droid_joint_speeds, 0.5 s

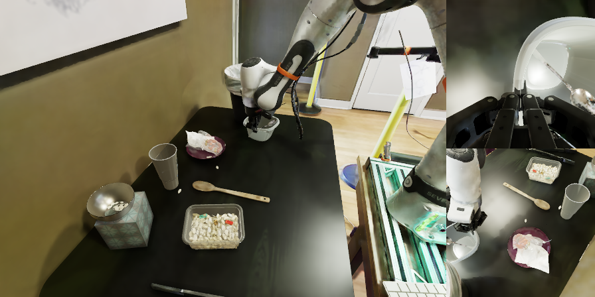R joints -25 37 -1 -111 -28 150 7, 555 -300 87, -3 -24 -97, -16 -96 24, 4. Camera 350 561 641, 32 -73 -60, -93 -38 -4

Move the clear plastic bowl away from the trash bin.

[0.01, 0.00, 0.00, 0.00, 0.01, -0.01, 0.00, 1.00]
